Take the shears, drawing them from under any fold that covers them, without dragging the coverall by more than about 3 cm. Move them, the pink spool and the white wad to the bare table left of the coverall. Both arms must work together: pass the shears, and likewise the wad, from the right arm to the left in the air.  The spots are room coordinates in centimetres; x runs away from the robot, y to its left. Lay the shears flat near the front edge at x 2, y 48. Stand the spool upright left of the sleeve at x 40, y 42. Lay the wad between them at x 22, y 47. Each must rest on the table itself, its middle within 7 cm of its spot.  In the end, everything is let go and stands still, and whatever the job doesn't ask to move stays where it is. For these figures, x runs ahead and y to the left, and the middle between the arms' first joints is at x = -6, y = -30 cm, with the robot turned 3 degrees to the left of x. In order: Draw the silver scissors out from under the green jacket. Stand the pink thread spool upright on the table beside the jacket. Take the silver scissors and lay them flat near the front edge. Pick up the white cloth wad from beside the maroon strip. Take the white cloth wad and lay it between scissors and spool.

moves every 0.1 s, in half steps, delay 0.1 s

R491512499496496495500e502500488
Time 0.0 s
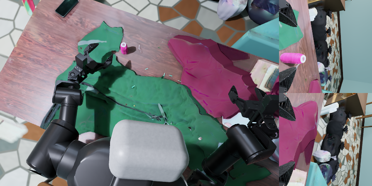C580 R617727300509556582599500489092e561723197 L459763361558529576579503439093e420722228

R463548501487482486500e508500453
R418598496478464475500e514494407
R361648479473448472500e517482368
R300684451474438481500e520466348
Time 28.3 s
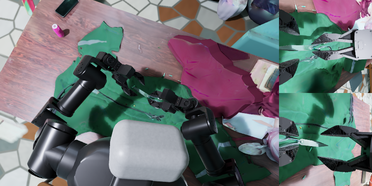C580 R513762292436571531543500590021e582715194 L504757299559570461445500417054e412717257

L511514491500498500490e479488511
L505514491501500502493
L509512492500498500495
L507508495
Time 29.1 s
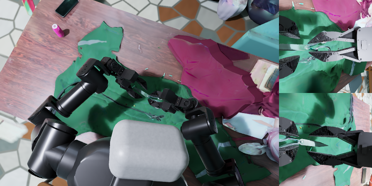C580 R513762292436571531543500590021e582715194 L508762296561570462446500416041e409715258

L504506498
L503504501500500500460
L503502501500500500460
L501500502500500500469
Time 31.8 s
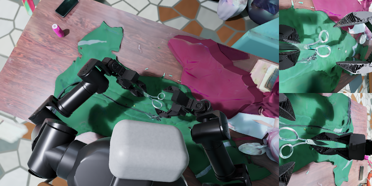C580 R522752288436570530543500590093e588712190 L508763296560570461446500416016e409715258

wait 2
L500502504499496498490e498500496
L498504520496484495490e495502489
L489506546491468489490e491502478
L473512575487452486490e485502465
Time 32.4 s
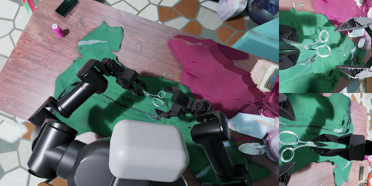C580 R522752288436571530543500590093e588711190 L509763299566567465453500412016e408715256

L447522599485436485490e480502454
L414532620485422485490e474498444
L367546631484412487490e470494435
L312560635482402493490e467490429
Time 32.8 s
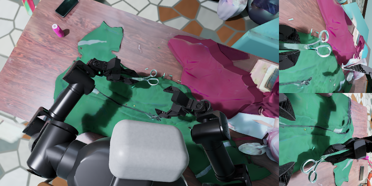C580 R522752288436571530543500590093e588711190 L497767320583555496499494400016e404715247

L255570625481394497490e466484425
L203574599484390503490e462476423
L305548547489436505490e478484453
L282544520489436509490e478480455
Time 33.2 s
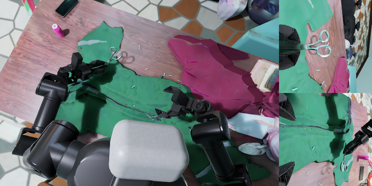C580 R522752288436571530543500590093e588711190 L451780342569556545563483425016e398712233

L206540509489412509490e474472439
L264540493490436513490e478476455
L269524464490440513490e481474456
L217508439490424513490e477466447
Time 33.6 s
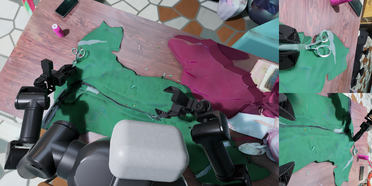C580 R522752288436571530543500590093e588711190 L405787343538563568592483464016e394707223

L273508443491444515490e481472460
L303494428493452514490e484474463
L283480410495442513490e485470461
L254474384491438519490e482464458
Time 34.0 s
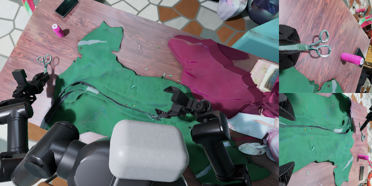C580 R522752288436571530543500590093e588711190 L360788330502569572599491506016e390702216

L326472405495456513490e487472469
L400476445498474510490e493482483
L458488479500490504490e497492493
L490496498
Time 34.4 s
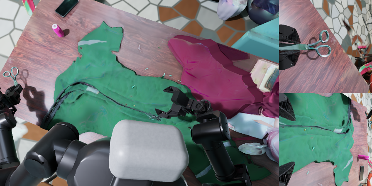C580 R522752288436571530543500590093e588711190 L329784314476571566594500534016e388697210

L496496502
L497496503
L497496503
L497496503
L497496503
L496496502
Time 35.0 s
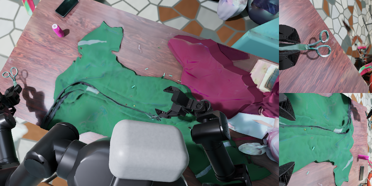C580 R522752288436571530543500590093e588711190 L329784314476571566594500534016e388697210

hold
hold
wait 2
R507504501e501498497
R526514504503502497500e505496491
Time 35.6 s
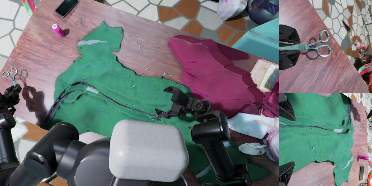C580 R522752288436571530543500590093e588711189 L329783314476571567594500534016e388697210

R556530509502504490500e508492483
R586546509501506487500e512488477
R613556504502506484500e518484471
R639568495501506478500e521478463
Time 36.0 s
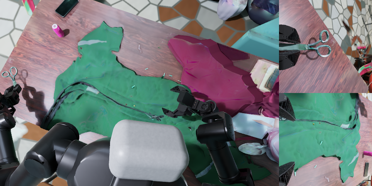C580 R534758290441574533544495590093e590709186 L328783314476571567594500534016e388697210

R660574481500506474500e522474460
R676574464498504470500e523470457
R691572444495500467500e525466457
R697566426493498468500e528462458
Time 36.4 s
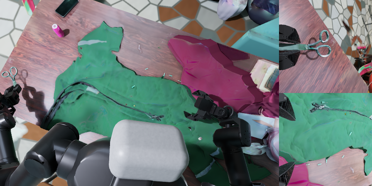C580 R566772285457583535543485589093e595704178 L328783314476571567594500534016e388697210

R701558411490496467500e528458460
R701548394486494467500e528454464
R691532381484490468500e527452467
R680518372483488470500e526452469
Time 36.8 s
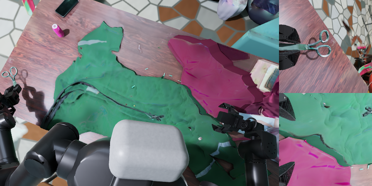C580 R605782267475593528534482592093e600695170 L328783314476571567594500534016e388697210

R664506371480488474500e524452475
R650496372479488476500e522454480
R631486379480488478500e519458483
R610480387481490482500e516462487
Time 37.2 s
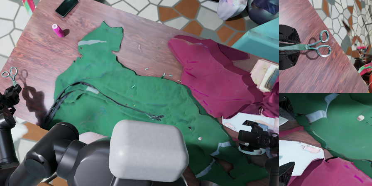C580 R637782242491599513521489597093e605686165 L328783314476571567594500534016e388697210

R589478403484490487500e514466492
R570480420485492491500e514472496
R551484441488496492500e510480498
R530490463491498495500e504488498
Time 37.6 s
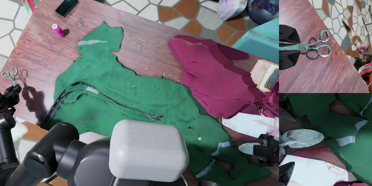C580 R653778225499600503513498599093e608680164 L328783314476571567594500534016e388697210

R512496482e502496499
R504500494
R502500495
R502500495
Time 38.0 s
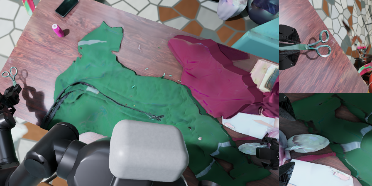C580 R656777221500600500512500599093e608678163 L328783314476571567594500534016e388697210

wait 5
R501508502 L500508500
R500514504500498500500 L498516501
R495530509501496502494 L496536500
R496542511501494502494 L492548501
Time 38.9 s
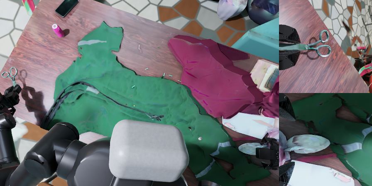C580 R656779221500600500511500599093e608679165 L327785314476570567594500534016e388698211

R494550511500494500491 L494556501
R492552512501496502494 L494554502
R489546509501498502495 L496546502
R494540507 L498536501
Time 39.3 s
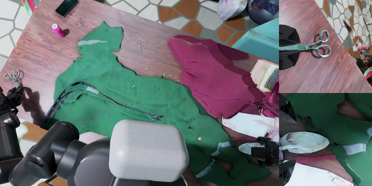C580 R656788223500600499507501600084e608683170 L325795314476570567594500534016e389701217

R494538507 L503524501
R493536505 L505518502
R493532505 L503510503499500498514
R493530505 L503504503499500498508
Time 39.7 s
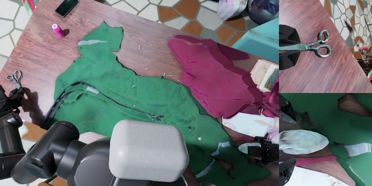C580 R656795223501600499508501600083e608687173 L325799314476571566594500534016e390703220

R493522505 L506488498500500500518
R493516505 L508480488499500498513
R495510504 L513458484499500498521
R493506503 L517440484500500500515
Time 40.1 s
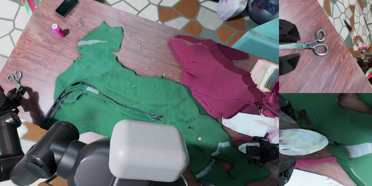C580 R656798223501600499508501600083e607689176 L326795314476571567594500534034e389702217

R493504503 L515450489500500500510
R493504503 L517458493500500500527
R495502504 L521462498499500498524
R495502504 L519464498499500498518
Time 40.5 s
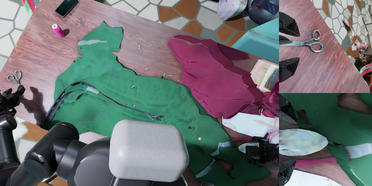C580 R656799223500600499508501600083e607689176 L329785313476570567594500534057e389698209

R495502504 L514470498498500501507
R497502503 L512478497
L510486498
L507490497499498498511
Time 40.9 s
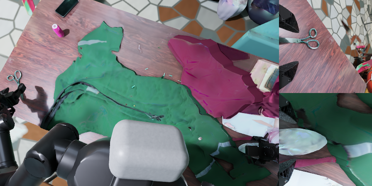C580 R655799224500600500508500600083e607689176 L331778314476570567594500533069e388695206

L507492497499498498511
L507492497499500498508
L509494496
L507494497
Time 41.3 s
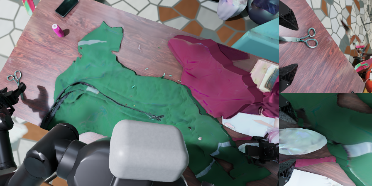C580 R655799224500600500508500600083e607689176 L332776314476570567594500533079e388694205

L507494497
L507498495
L505502496
L504506494
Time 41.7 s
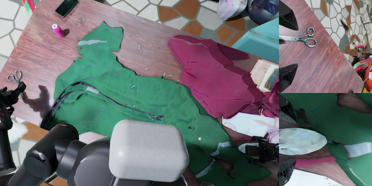C580 R655799224500600500508500600083e607689176 L333774314476570567594500533079e388694204

L502506495
L502506495
L502506495
L503506497
L503504497
L502502499
L502502499
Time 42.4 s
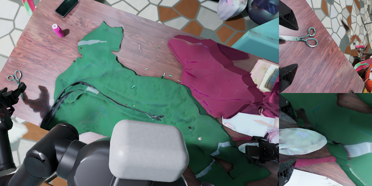C580 R655799224500600500508500600083e607689176 L333774314476571567594500534079e388694204

hold
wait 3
R500500500500498500460
R500500500500498500460
R500500500500500500460
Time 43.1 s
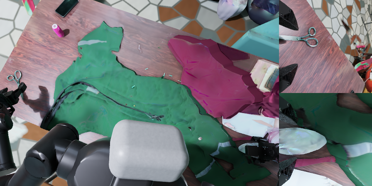C580 R655799224500600500507500600069e607689176 L333775313477571567594500534079e388694204

R502500499500500500460
R502500499500500500460
R500500500500500500460
R498500501500500500460
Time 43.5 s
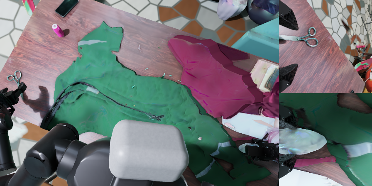C580 R655799224500600500507500600054e607689176 L333775313477571567594500534079e388694204

R500490500
R500482500
R504460498
R504442500
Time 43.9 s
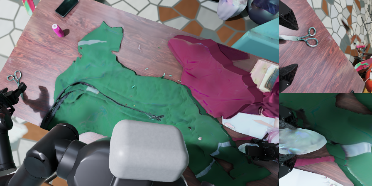C580 R654797224499600500507500600054e607688174 L333775313477571567594500534079e388694204

R497426503
R489418505
R478414509
R472414512
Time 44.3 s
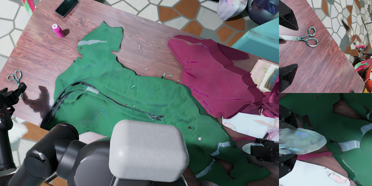C580 R652782225499600500508500600054e608681167 L333775313477571567594500534079e388694204

R476436510
R486456508
R493478503
R497492503
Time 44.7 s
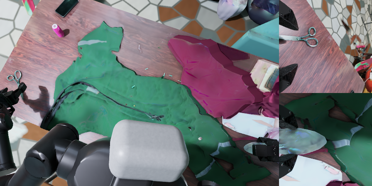C580 R649771227500600500507500600054e608677161 L333775313477571567594500534079e388694204

hold
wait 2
R496500506e499502498
R485502522505502502490e498506501
R471506545513506505490e497510503
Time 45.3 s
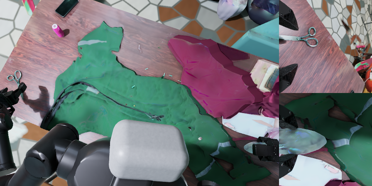C580 R648770228500600500508500600054e608677161 L333775313477571567594500534079e388694204

R458508568517510510490e497516508
R444508587521512513490e497520514
R431504604523514514490e496524517
R418502614525516518490e495528519
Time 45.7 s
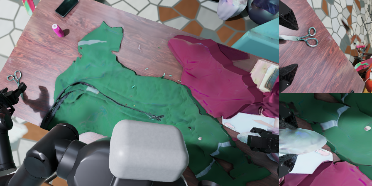C580 R639772242494599513517488598054e607680163 L333775313477571567594500534079e388694204

R408496625527516521490e496530526
R398492627525518524490e496530530
R388486629524520525490e495532535
R376482623520518526490e494532537
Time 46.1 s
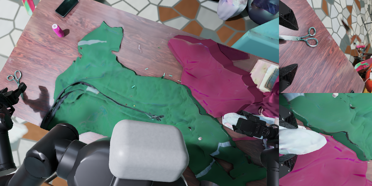C580 R621771267482593533534475590054e606686168 L333775313477571567594500534079e388694204

R369476615518516527490e497530543
R364474604514516527490e496528545
R358474589507514525490e495528550
R355476573504510524490e497524554
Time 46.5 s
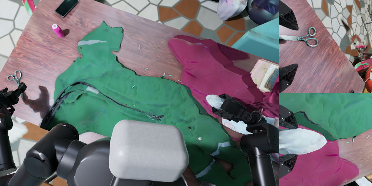C580 R596768288471584545552474581054e605692176 L333775313477571567594500534079e388694204

R354476556501506522490e498520555
R360482534493504518490e498516555
R362482518491500515490e497514558
R374484500489498509490e497508554
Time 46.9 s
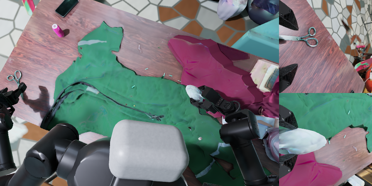C580 R568764298462581545561485578054e604696187 L333775313477571567594500534079e388694204

R384490484487496506490e498506551
R399492474487492501490e499502548
R415496465488490498490e499500544
R431498462488490497490e500498539
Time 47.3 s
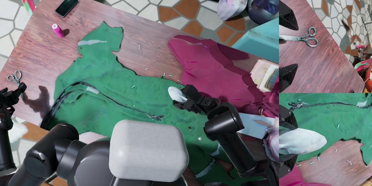C580 R546764293459584536560495580054e604697196 L333775313477571567594500534079e388694204

R447500462489492496490e498498536
R461498469493492494490e499496529
R474498474494494496490e499496522
R484498487e500498515
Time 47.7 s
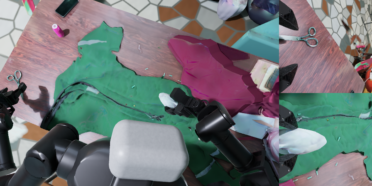C580 R537764286460588527556500583054e604697202 L333775313477571567594500534079e388694204

R495498498e499500507
hold
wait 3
L511504506500502500500e503504501
L548514525500510496500e506512508
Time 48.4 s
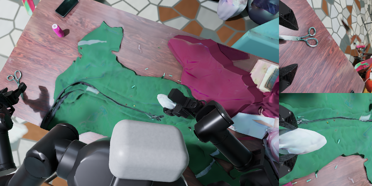C580 R536764285460588526555500584054e604697203 L333775314477571567594500533079e389694205

L602530550502524490500e508522518
L655538573502538484500e513532529
L705540586503548481500e517540540
L750530595506558478500e521546550
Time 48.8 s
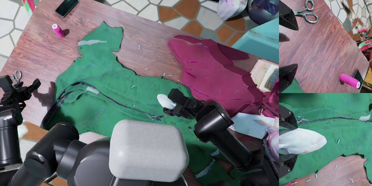C580 R536764285460588526555500584054e604697203 L356781324495572570599493514079e391699209

L788518587507568475500e525548559
L813498575508576477500e528550566
L829476552510582478500e534548575
L701478527507548486500e522528545
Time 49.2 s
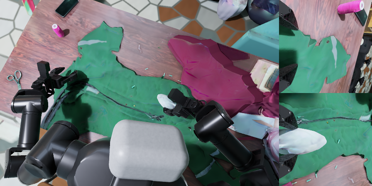C580 R536764285460588526555500584054e604697203 L414783339540566564591478465079e396708220

L699466508508550488500e523526549
L756450483509574490500e532530569
L698450489509554490500e525522552
L675446473510554493500e526518554
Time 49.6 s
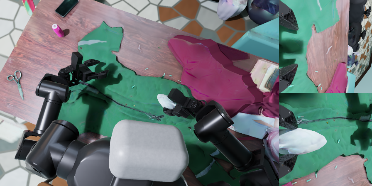C580 R536764285460588526555500584054e604697203 L459776340569558544566475429079e401714232

L708436437513576499500e535518572
L739410413516590497500e544518588
L697418400519584503500e543510586
L654428392519580509500e539504581
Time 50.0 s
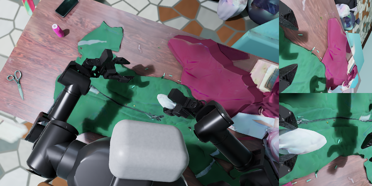C580 R536764285460588526555500584054e604697203 L499763326583556508521482404079e408717246

L617436393519574514500e538498577
L584446401519566514500e535494572
L555458411518558516500e529490564
L533470425517550519500e526488556
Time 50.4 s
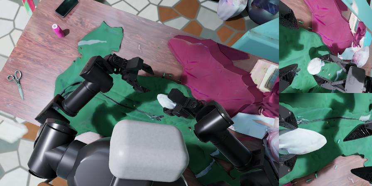C580 R536764285460588526555500584054e604697203 L520751306572565476473495404079e415717260

L520476439515540515500e522488547
L511482454512532512500e516488537
L504490468509522511500e512490528
L501494482507512506500e507494517
